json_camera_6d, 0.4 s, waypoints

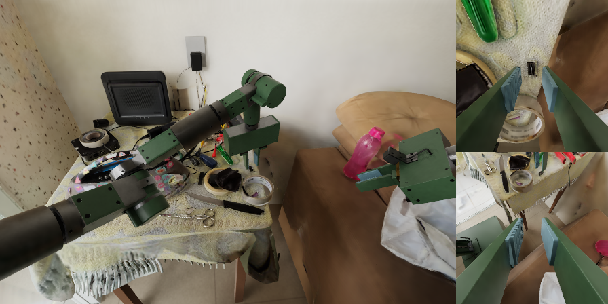R 310 67 492, -55 39 74, 51 -55 66, 24. L 75 34 702, 7 70 71, 93 -29 20, 28. Base. Head 0 40. Camera 509, 0 -77 -64
{"right": {"position": [0.310, 0.067, 0.492], "rotation": [-0.666, -0.739, -0.106, 0.507, -0.552, 0.662], "gripper": 0.024}, "left": {"position": [0.075, 0.034, 0.702], "rotation": [-0.350, -0.650, 0.674, 0.934, -0.294, 0.202], "gripper": 0.028}, "base": [0.000, 0.000, 0.000], "head": [0.001, 0.696]}

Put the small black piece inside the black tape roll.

{"right": {"position": [0.310, 0.067, 0.492], "rotation": [-0.667, -0.738, -0.106, 0.506, -0.553, 0.662], "gripper": 0.024}, "left": {"position": [0.071, 0.034, 0.708], "rotation": [-0.379, -0.641, 0.668, 0.924, -0.303, 0.234], "gripper": 0.020}, "base": [0.000, 0.000, 0.000], "head": [0.000, 0.695]}
